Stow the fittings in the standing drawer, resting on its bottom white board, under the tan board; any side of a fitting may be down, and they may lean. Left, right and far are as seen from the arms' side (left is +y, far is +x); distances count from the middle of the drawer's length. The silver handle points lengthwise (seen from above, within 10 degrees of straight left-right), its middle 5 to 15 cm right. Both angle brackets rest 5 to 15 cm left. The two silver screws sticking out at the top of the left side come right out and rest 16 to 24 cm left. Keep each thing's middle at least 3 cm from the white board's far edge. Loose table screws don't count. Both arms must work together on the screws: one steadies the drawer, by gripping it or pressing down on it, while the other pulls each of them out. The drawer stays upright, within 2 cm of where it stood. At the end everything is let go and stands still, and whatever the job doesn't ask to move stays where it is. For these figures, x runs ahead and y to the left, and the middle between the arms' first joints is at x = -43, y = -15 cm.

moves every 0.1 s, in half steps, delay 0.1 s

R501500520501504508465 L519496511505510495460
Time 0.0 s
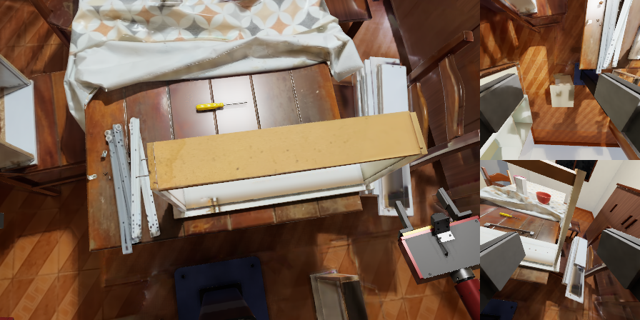C575 R608672273484537592593473527078e630640142 L391671259498600501599502514078e396649213

R500500540502508516465 L539492522508522489460
R498496568505510523481 L569486537515536482460
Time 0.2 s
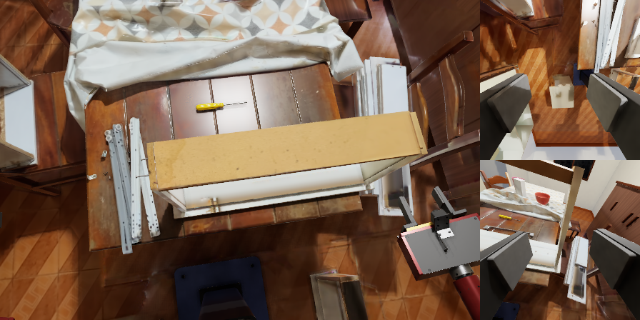C575 R608672276485536592594478524054e630642144 L394670260501600503600499508052e397649213

R498496591506514529495e508566582 L593482551520548475478
R497494587505508519500e515556585 L602480548522554473493
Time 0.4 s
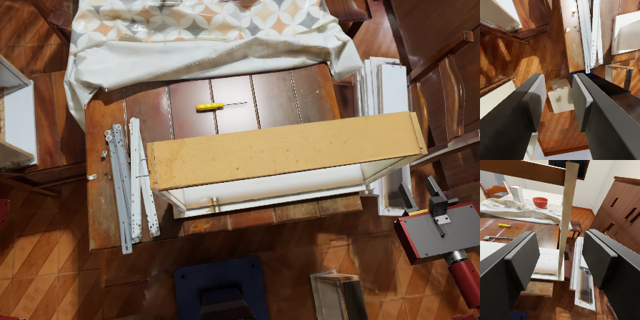C575 R608672284486534593597488519045e630648150 L403669265510599509599490491025e399649215

R493494574505502507500 L603480542527558472500
R493494556 L602480534531558472500
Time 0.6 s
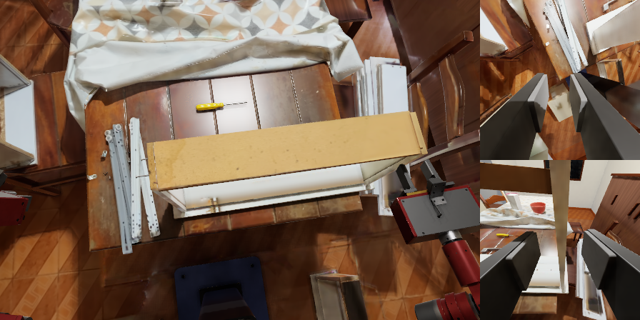C575 R608673294486531594598493517044e631655161 L417666272527595516590480462022e401648216

R494494540 L597482525530554474500
R497498520500500500460 L595484517532554475500
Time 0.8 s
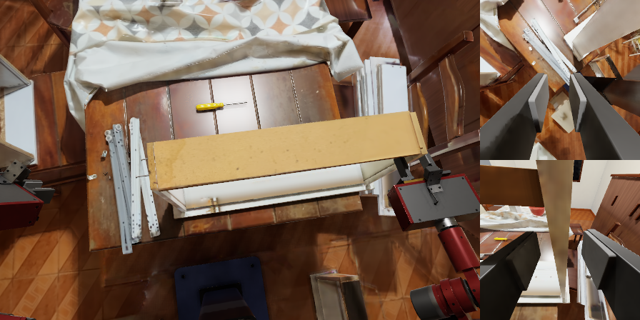C575 R607672297486531594598493516044e632657164 L425664274537591519581478446021e402649215

R499498506500500500460 L591484512534554475500
R500498502500500500475 L590486510534554475500
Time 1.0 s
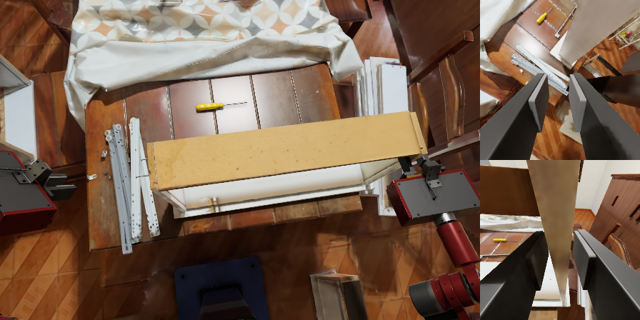C575 R607672299486531594598493516012e632658167 L439662276554582522560481422021e404651213

R500498500500500500489 L590486508534554475500e523508495
R500498500500500500489 L582486506530548478500e524502502
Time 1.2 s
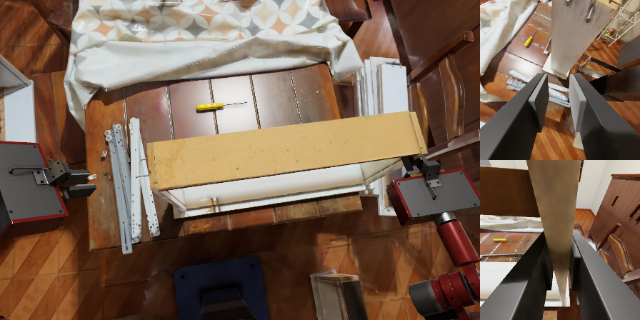C575 R607672299487531594598493516013e632658167 L449660277566573519540488409021e406651213

R500500500500500500489 L576486506528544478500
L552490504521532485500
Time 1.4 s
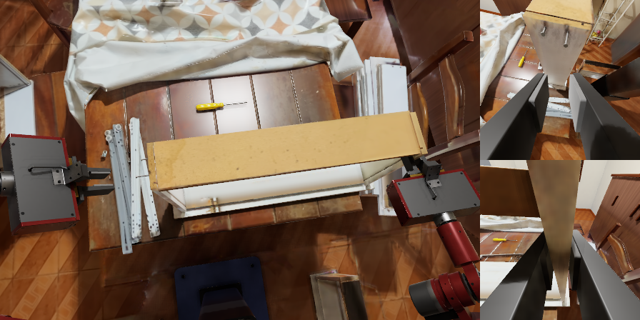C575 R607672299487531594598493516013e632658167 L455659278572567516527494404021e407651213

L530494503511518492500
L516496500505508495500
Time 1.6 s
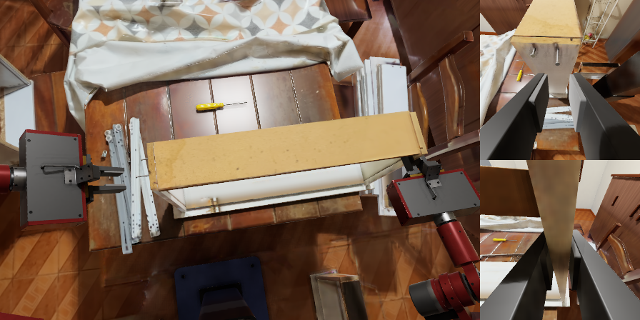C575 R607672299486531594598493516013e632658167 L460658278577563513517499401021e408651213

L504498501
hold
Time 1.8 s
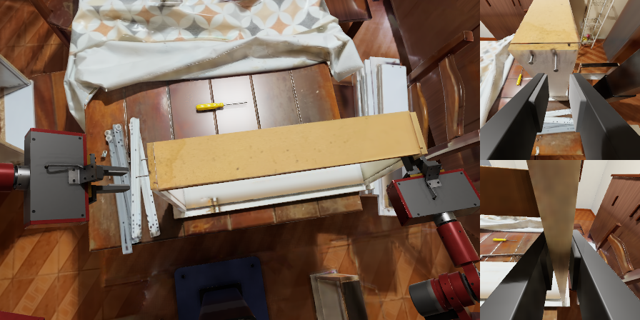C575 R607672299486531594598493516013e632658167 L461658278578561512515500401021e408651214

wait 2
L514504504
L525508508
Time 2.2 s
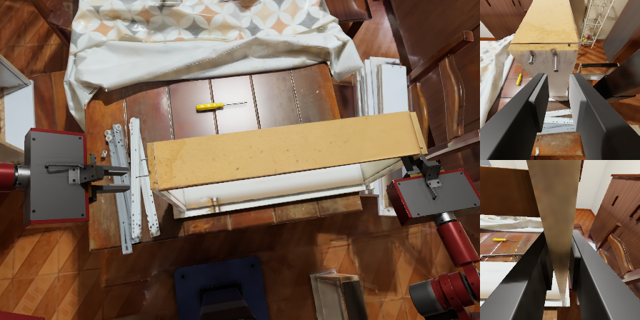C575 R607672299486531594598493516013e632658167 L462658279578561512515500401021e408651214

L527510506
L526508504
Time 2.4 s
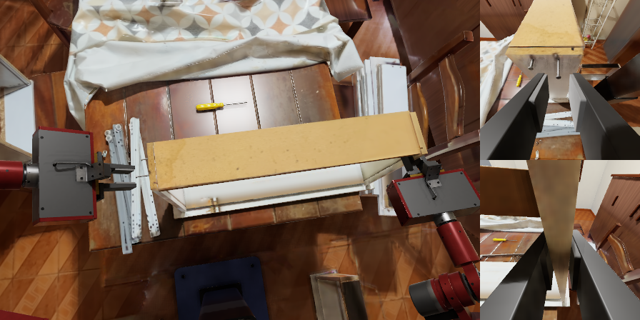C575 R607672299486531594598493516013e632658167 L465659280578561512515500401021e410651214

L514504502500500500478
L504502501500500500478
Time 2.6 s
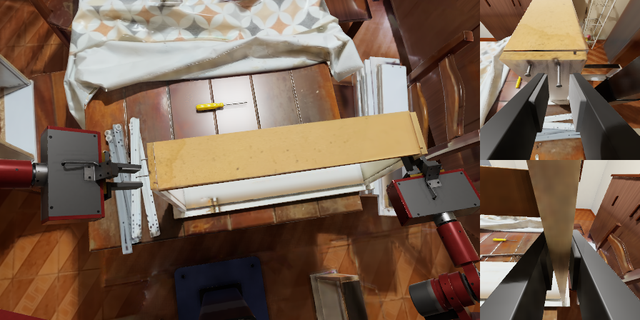C575 R607672299486531594598493516013e632658167 L467660280578561512515500401013e411651214

hold
hold
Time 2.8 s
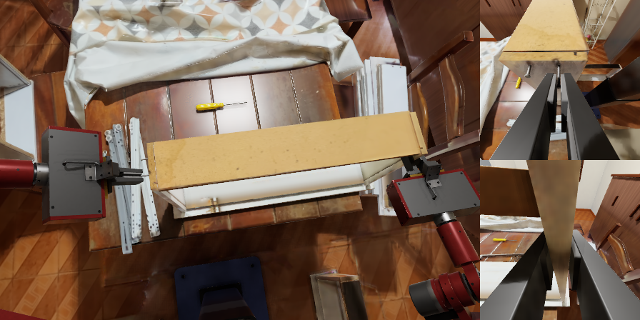C575 R607672299486531594598493516013e632658167 L467660280578561512515500401004e411651214

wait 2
L486500496
L475500494
L470502495
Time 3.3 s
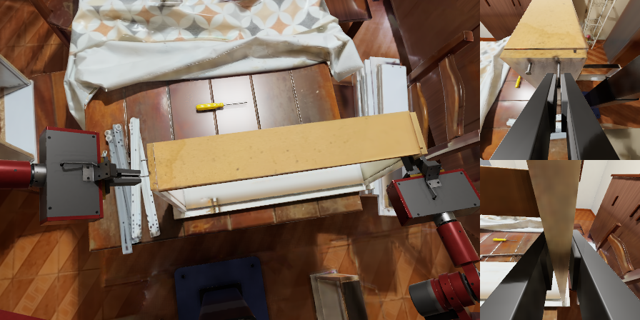C575 R607672299486531594598493516013e632658167 L465660279578561512515500401004e410651214

L472502496
L486500498
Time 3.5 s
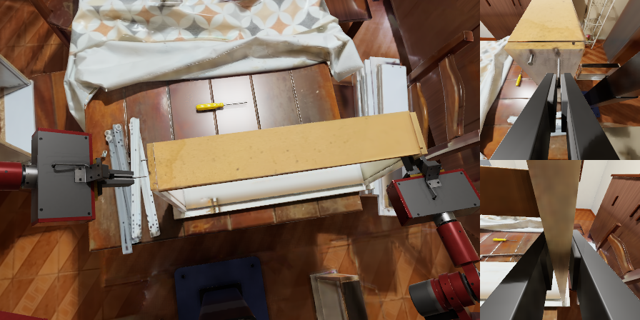C575 R607672299486531594598493516013e632658167 L461660279578561512515500401004e408651213

hold
hold
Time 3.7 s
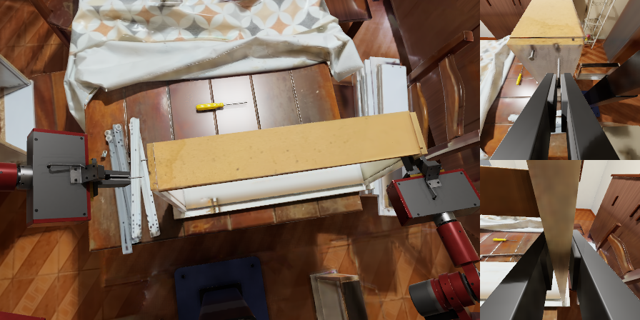C575 R607672299486531594598493516013e632658167 L461660279578561512515500401004e408651213

hold
L497520493500494510497
L494538489501488520497
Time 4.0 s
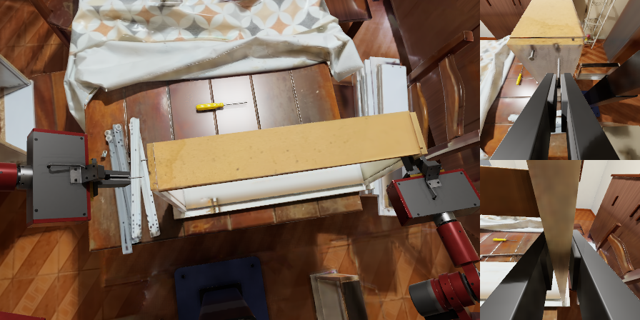C575 R607672299486531594598493516013e632658167 L461661279577563513516501401004e408652213

L493568477501480535497
L491590468501472547497
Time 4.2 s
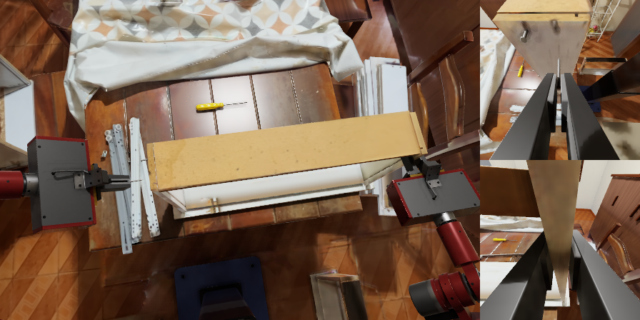C575 R607672299486531594598493516013e632658167 L459666278568571518523503403004e409654209

L496604459505472549497
L500614458508472554497
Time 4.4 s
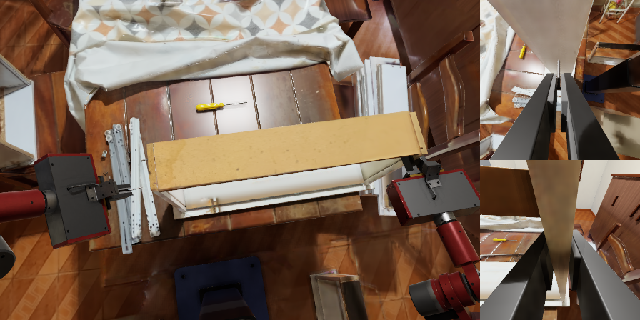C575 R607672299486531594598493516013e632658167 L457680274545584529536513408004e412660201

L523618457521482550497
L542618462534496544497
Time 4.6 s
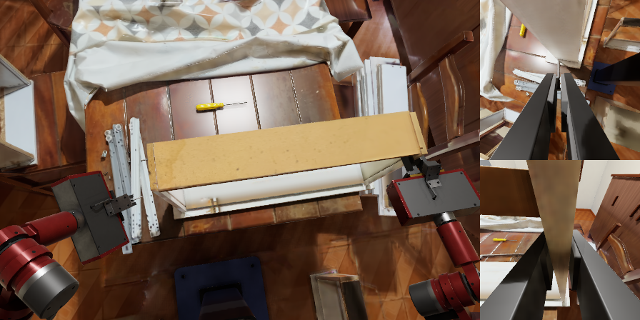C575 R607672299486531594598493516013e632658167 L458689272529588537540524411004e414663194

L560614463541510537497
L574606469546522531497e521516392
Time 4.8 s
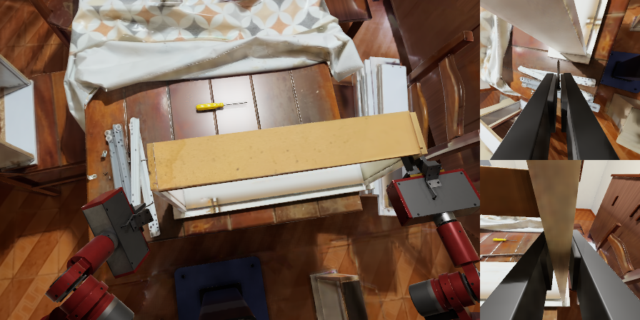C575 R607672299486531594598493516013e632658167 L463700269515584551535544417004e416667182

L577596473548530528497e520508406
L585588475549534522497
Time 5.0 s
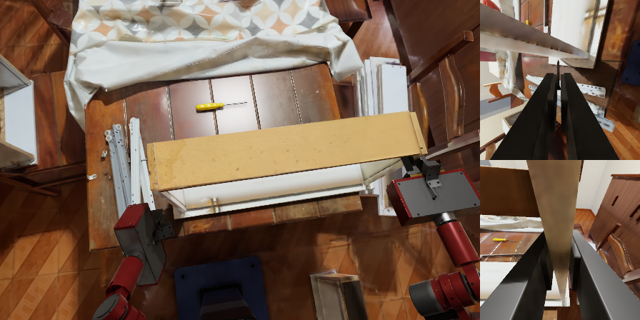C575 R607672299486531594598493516013e632658167 L471710268512574567521564426004e417668172

L582586490545538523497
L582584506541538524497
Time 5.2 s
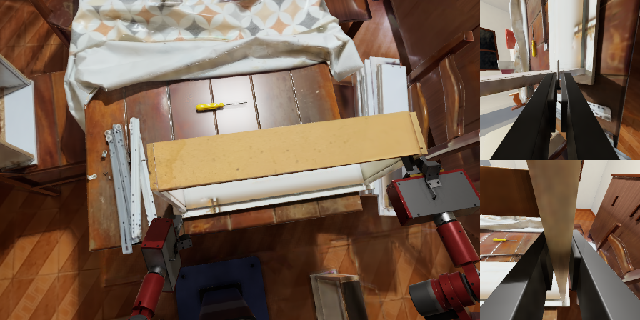C575 R607672299486531594598493516013e632658167 L481719266517560578506578438004e418668169

L556554555506522525497e575488550
L530526596472506526497e608474561
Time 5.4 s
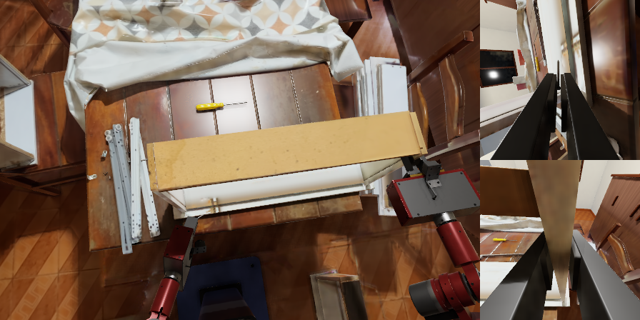C575 R607672299486531594598493516013e632658167 L490730271520557580485582445004e425667176

L521504586472496510497
L514498567483496505497
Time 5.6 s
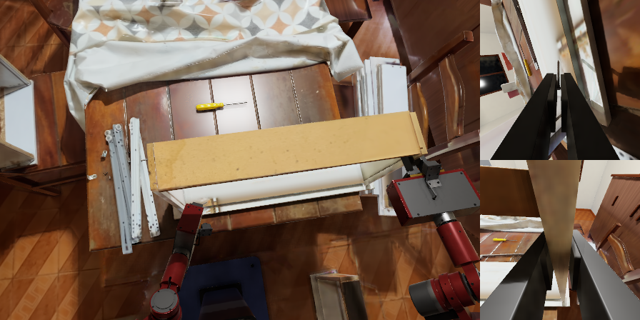C575 R607672299486531594598493516013e632658167 L491731278517565574483576437004e432665180

L507506544491496503497
L508510528
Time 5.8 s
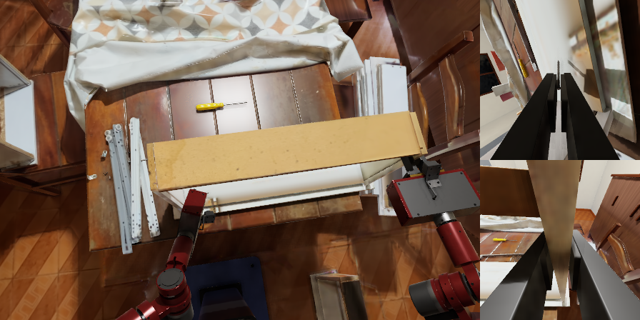C575 R607672299486531594598493516013e632658167 L492732284514570570482572433004e437662187

L504508513500500500518
L501500506502502500518
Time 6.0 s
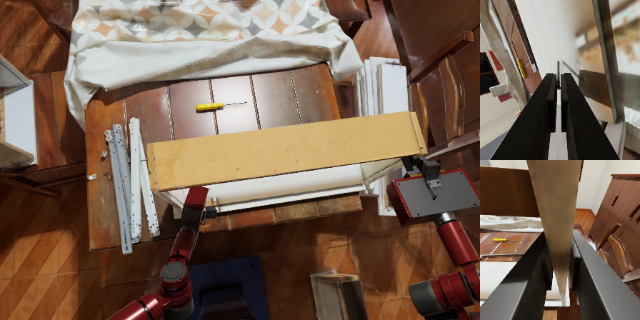C575 R607672299486531594598493516013e632658167 L493733286514570570483572432009e438661191

L500498502502500500507
hold
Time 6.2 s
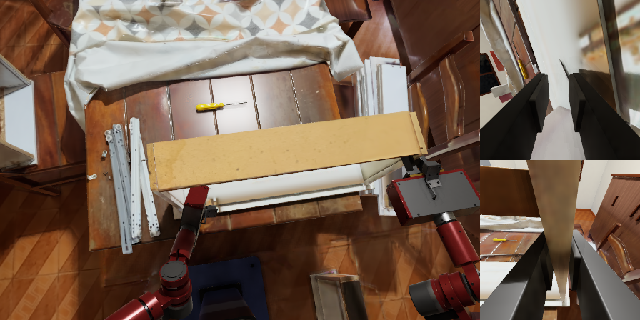C575 R607672299486531594598493516013e632658167 L493733286514569571483572433021e438661191

hold
hold
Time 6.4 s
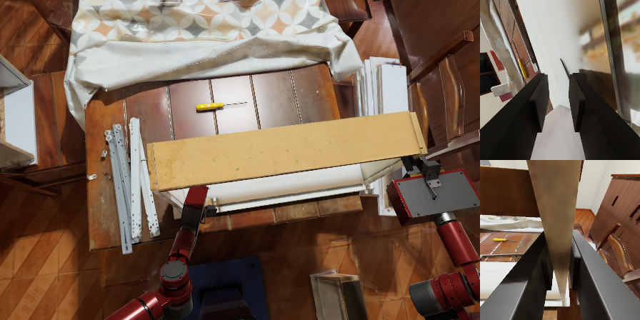C575 R607672299486531594598493516013e632658167 L493733286514569571483572433021e438661191

hold
hold
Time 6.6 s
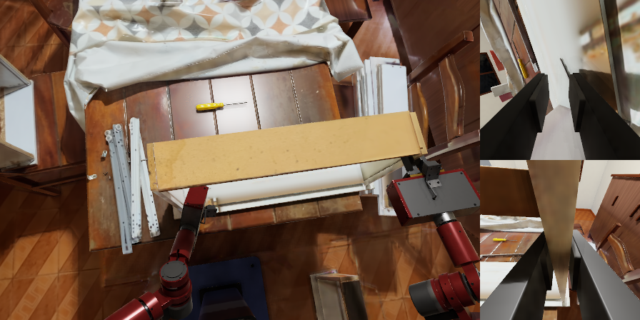C575 R607672299486531594598493516013e632658167 L493733286514569571483572433021e438661191

hold
L498488486
L495474469500502498500
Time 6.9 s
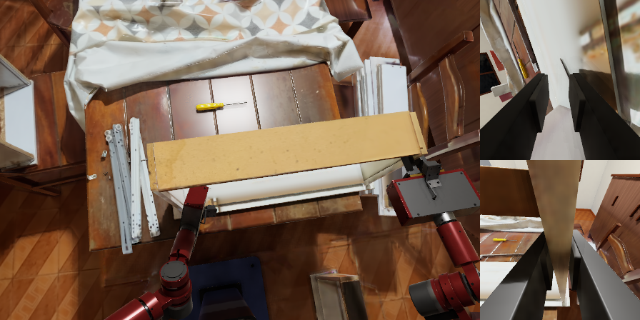C575 R607672299486531594598493516013e632658167 L493731286514569571482572433021e437662189

L498480435514518490500
L499488411529534484500
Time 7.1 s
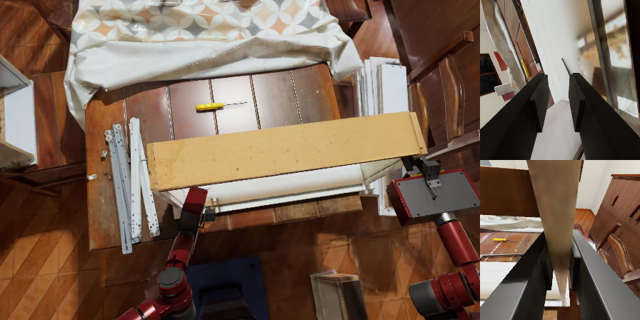C575 R607672299486531594598493516013e632658167 L493728282518566572482575436021e434664183

L464478405506522485500
L436456413480504487500
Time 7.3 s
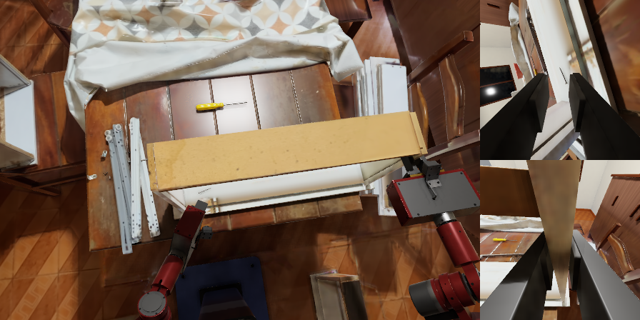C575 R607672299486531594598493516013e632658167 L492726272531559575481581444021e424667174

L436434444461488488500e448504470
L430428469446476496500e498500514
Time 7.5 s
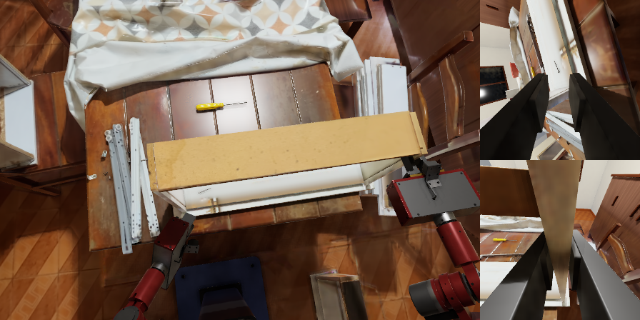C575 R607672299486531594598493516013e632658167 L482719263531570565486571431021e416669168

L437410488445474492500
L439402499445474488500
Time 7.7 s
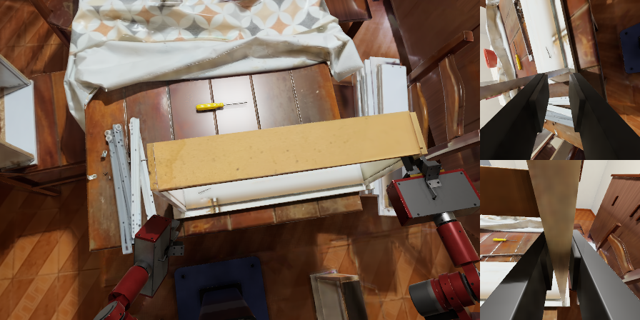C575 R607672299486531594598493516013e632658167 L476713260527580554493557418021e416668170

L446392520450480480500e550480597
L456386538458484473500e546468612
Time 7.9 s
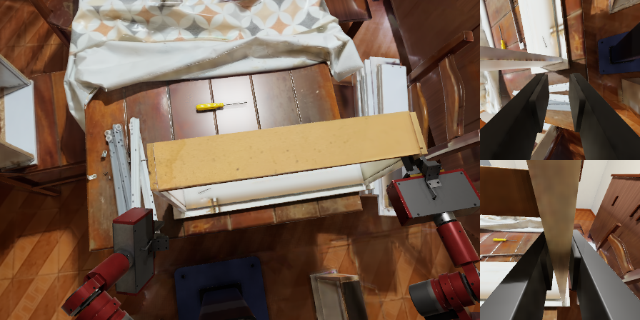C575 R607672299486531594598493516013e632658167 L469703260527589537503537407021e420667180

L467384554469490465500
L480384568480496459500
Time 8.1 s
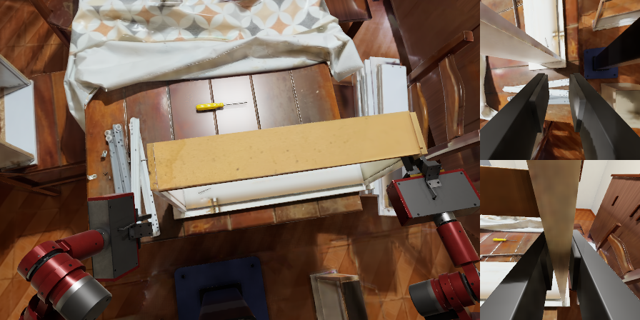C575 R607672299486531594598493516013e632658167 L465691263536591523511520403021e424663192

L487390575487498455500
L492394582493500452500
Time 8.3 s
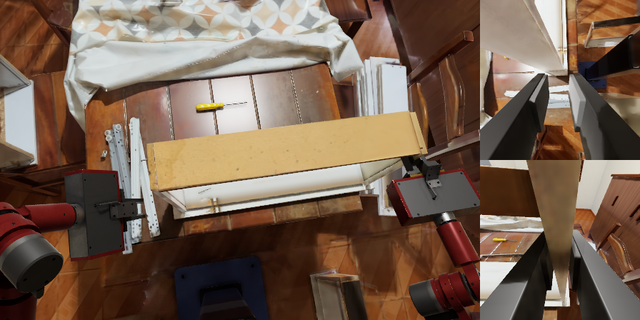C575 R607672299486531594598493516013e632658167 L463680270550585517515511402021e425658203

L495406574496502457500
L492416566498500461500
